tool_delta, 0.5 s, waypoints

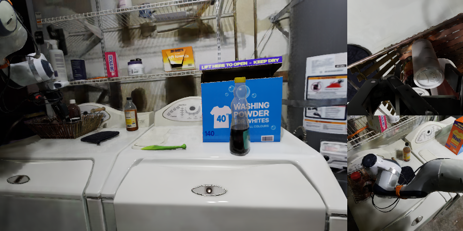R -582 158 973, 18 97 17, -76 2 66, 60. Camera 250, -1 17 99, 100 7 0

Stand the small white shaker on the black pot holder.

R495509512497498501499
